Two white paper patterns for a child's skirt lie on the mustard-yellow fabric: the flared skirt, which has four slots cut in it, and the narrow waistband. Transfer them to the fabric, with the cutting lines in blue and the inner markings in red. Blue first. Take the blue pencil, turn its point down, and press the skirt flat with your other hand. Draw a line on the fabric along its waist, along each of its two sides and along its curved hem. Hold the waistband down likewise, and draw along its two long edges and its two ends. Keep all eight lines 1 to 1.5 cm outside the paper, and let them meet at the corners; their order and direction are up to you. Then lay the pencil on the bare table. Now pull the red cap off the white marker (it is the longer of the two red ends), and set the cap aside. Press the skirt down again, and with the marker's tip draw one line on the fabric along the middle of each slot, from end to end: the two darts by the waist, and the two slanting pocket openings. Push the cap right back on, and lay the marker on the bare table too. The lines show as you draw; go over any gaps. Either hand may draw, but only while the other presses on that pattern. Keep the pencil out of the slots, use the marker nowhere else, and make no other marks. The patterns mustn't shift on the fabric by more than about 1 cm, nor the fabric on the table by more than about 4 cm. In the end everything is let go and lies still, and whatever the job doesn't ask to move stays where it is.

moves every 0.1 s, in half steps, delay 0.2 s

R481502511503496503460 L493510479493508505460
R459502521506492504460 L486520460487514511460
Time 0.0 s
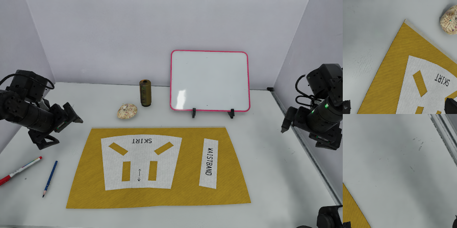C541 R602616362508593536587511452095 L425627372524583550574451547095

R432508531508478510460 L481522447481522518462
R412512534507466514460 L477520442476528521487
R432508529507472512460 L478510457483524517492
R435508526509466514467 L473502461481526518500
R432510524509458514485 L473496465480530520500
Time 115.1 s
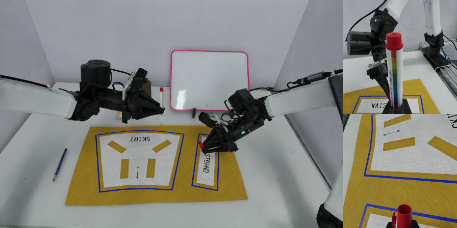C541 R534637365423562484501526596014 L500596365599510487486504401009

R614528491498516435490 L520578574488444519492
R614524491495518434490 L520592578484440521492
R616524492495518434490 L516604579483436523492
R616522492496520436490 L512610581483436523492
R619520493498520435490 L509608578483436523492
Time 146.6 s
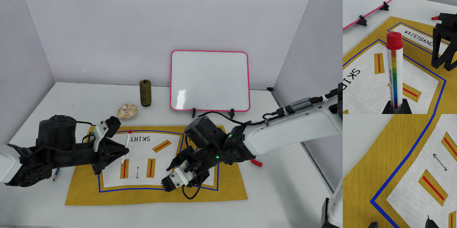C541 R509645345441580511445450566044 L474625353580538546550499414009

R612498521477550477500 L517488494502510495492
R613500519476550475500 L533474490502518493492
R612502517474550475500 L544460493504530488492
R614502514474550475500 L548456498505540485492
R614500514474552475500 L549464499503546486492
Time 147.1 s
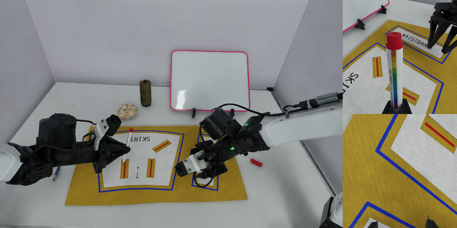C541 R525643351453587517461463584044 L476622353583535544547499412009

R613498512474550475500 L547468502503550486492
R611494513475550477500 L544462505505552483492
R607490515477550477500 L544454505507554483492
R602484518477550478500 L543456506507554483492
R597478520480548480500 L543460506505554483492
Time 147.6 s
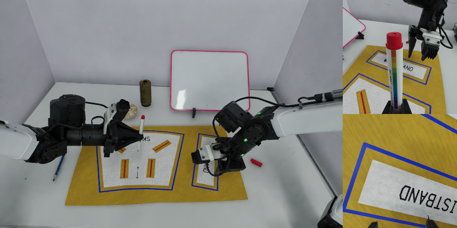C541 R544645355471594515485480597044 L486611355594524522523499403009

R595476523480548480500 L539468509503550486492
R596480519479548478500 L536476511502546487492
R597482516477548478500 L528484513501538491492
R599488515475548477500 L524490515500530494492
R596494512475544479500 L519496512499520496492
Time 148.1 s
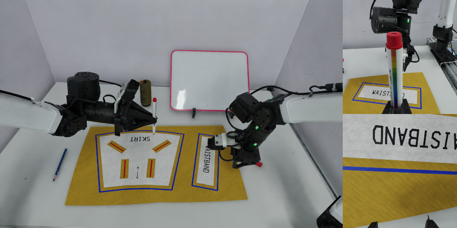C541 R560643361485598512513490599044 L496599360599512496495504400009

R584496510476536481500 L514504510496514499492
R565494502482526485500 L507514508492508503492
R553492500485518488500 L504522505493506505492
R547492500488512491500 L501528504491502505492
R543492501489510493500 L499534503489502506492
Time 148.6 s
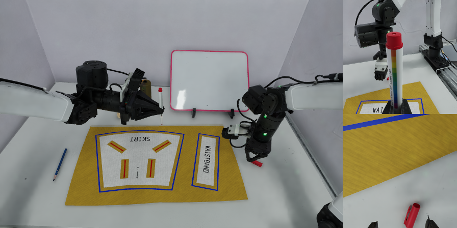C541 R574642366496600505536497593044 L500593362599506485484510402009

R539492503491510493500 L499536503488500507492
R534492500491506493500 L499536504488500507492
R526492497492504495500 L499536504489500506492
R526492497492502496500 L499534503489500506492
R528494496492502496500 L498524501491500505492
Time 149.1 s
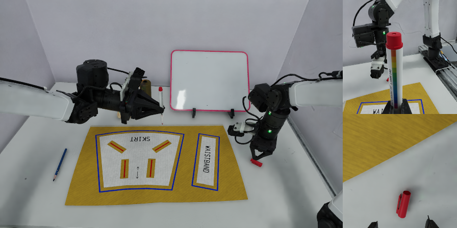C541 R579642368498600504542498591044 L500594362599507484484509402009

R529494498492502496500 L496512499495500504492
R526494497492502496500 L496508499
R519494495492500496500 L496508499
R515492495492498496500 L496506499
R512492493492498496500 L497504499
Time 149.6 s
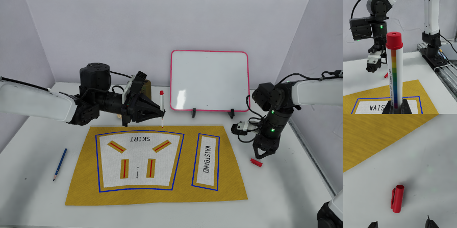C541 R582642368498600503545498589044 L500596362598508484483506402009

R512492493492498496500
R514494491492498496500
R512494491495498498500
R508496493
R504498494
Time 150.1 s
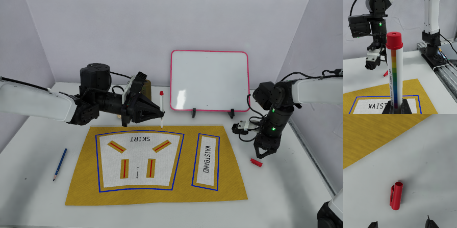C541 R583641368499600501544499590044 L500597362598509484483504401009

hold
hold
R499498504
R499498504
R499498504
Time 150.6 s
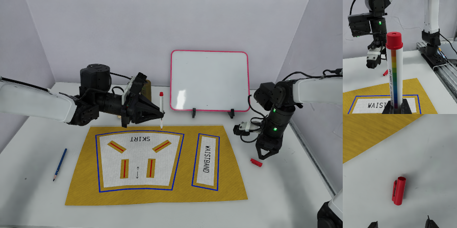C541 R584641367500600499544501590044 L500597362598509484483504401009

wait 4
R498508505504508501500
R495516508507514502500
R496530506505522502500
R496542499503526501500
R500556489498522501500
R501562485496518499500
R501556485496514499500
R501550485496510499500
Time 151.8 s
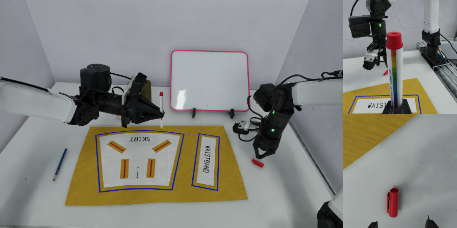C541 R583645369499600503552498585044 L500597362598509484483504401009

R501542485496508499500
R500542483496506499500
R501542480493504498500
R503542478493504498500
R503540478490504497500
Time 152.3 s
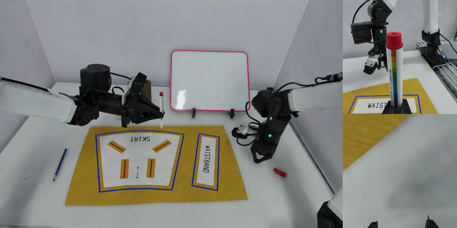C541 R583650369499600503555498584044 L500597362598509484483504401009

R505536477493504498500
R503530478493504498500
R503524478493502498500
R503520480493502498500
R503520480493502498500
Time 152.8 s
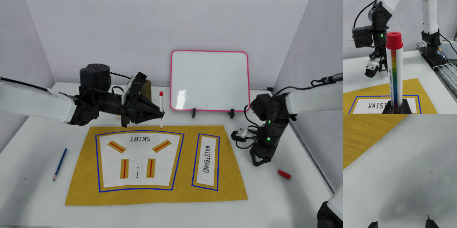C541 R583653368499600502555499584044 L500597362598509484483505402009

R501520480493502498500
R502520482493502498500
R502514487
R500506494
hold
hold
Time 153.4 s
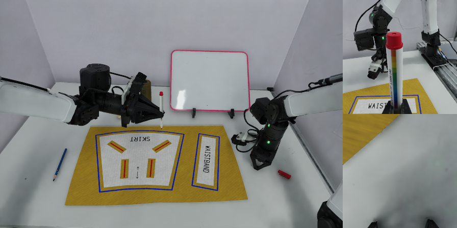C541 R584655366500600499556501583044 L500597362598509484483505402009

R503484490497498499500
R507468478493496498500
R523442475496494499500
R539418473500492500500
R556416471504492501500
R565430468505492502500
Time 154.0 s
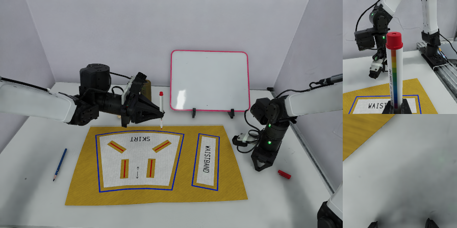C541 R586652363501600497556502583044 L500597362598509484483505402009

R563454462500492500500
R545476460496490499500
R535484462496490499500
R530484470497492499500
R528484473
